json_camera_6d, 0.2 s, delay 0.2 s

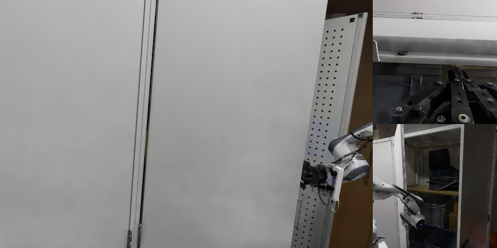R 436 215 968, -94 -4 -34, 9 -99 -14, 0. Camera 658, 9 -99 -11
{"arm": {"position": [0.436, 0.215, 0.968], "rotation": [0.334, 0.167, -0.928, 0.094, -0.985, -0.143], "gripper": 0.000}}

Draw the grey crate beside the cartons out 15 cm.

{"arm": {"position": [0.412, 0.151, 1.020], "rotation": [0.138, 0.367, -0.920, 0.221, -0.917, -0.333], "gripper": 0.000}}
